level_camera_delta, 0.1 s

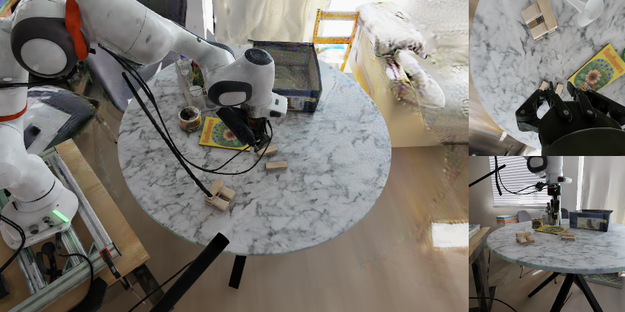R 63 822 662, 1 100 0, -55 0 83, 41. Camera 942, 0 80 60, 100 0 0

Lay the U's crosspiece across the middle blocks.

R541517539500514501499
